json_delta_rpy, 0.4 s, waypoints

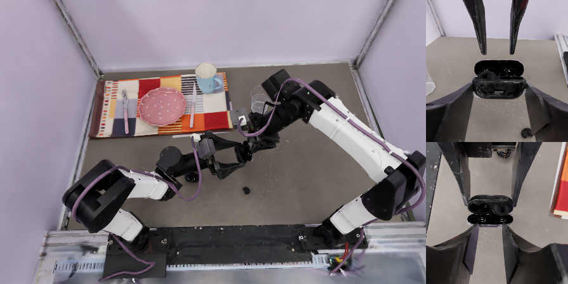R 220 -54 235, -10 68 -73, 98 21 5, 33. L 212 -16 195, 21 -97 15, -97 -22 -6, 67. Camera -179 29 951, 50 3 -87, -1 -100 -5

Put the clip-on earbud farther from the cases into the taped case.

{"right": {"position": {"x": -1.3, "y": 1.0, "z": -0.4}, "rotation": {"roll": -0.1, "pitch": 0.3, "yaw": 0.1}}, "left": {"position": {"x": 0.4, "y": -0.3, "z": -2.8}, "rotation": {"roll": 0.4, "pitch": 0.4, "yaw": 0.0}, "grip": 0.30}}
